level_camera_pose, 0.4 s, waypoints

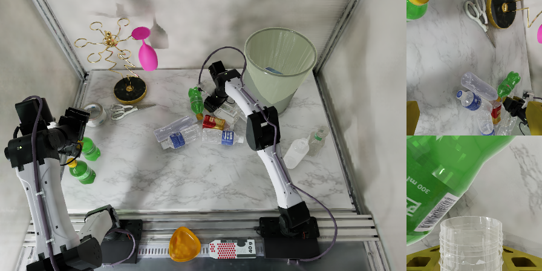R 34 927 692, -26 94 20, 61 0 79, 34. L -361 649 395, 2 76 65, 31 -62 72, 78. Camera 951, 0 87 50, 100 1 0
R509732423474594520561500579034 L410662349502576565531438572078

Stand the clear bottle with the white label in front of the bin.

R512708418473592528565495576000 L425669364503580560551447568090
